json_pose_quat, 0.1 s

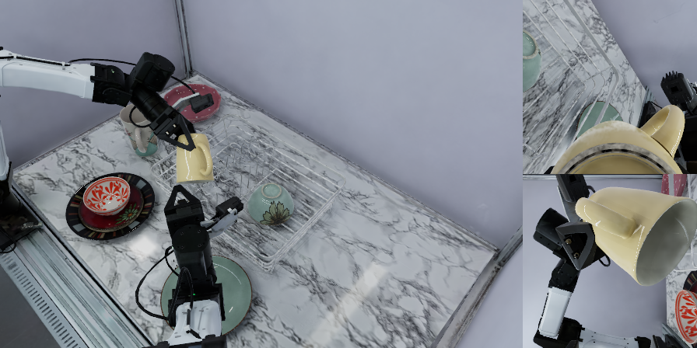R 238 -61 241, 49 87 2, 1 2 -100, 43. L 351 33 235, 4 -92 -38, -52 -34 78, 69. Camera -30 -529 865, 50 46 -73, 68 -73 0
{"right": {"position": [0.238, -0.061, 0.241], "rotation": [0.690, -0.677, 0.177, -0.182], "gripper": 0.043}, "left": {"position": [0.351, 0.033, 0.235], "rotation": [0.531, 0.803, -0.215, 0.165], "gripper": 0.069}}

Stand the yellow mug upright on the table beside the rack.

{"right": {"position": [0.238, -0.061, 0.240], "gripper": 0.042}, "left": {"position": [0.343, 0.056, 0.284], "rotation": [0.620, 0.756, -0.139, 0.157], "gripper": 0.028}}
